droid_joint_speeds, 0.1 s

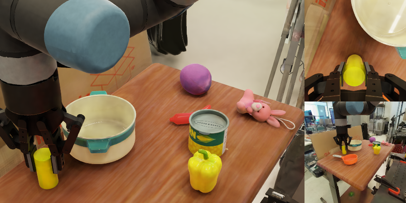R joints -185 -57 95 -128 -90 56, 647 71 47, 0 -1 -100, -88 -48 1, 28. Camera 221 381 494, 49 -67 -56, -81 -59 0

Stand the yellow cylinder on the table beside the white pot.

[0.00, -0.06, -0.03, 0.08, 0.00, 0.00, 0.31]
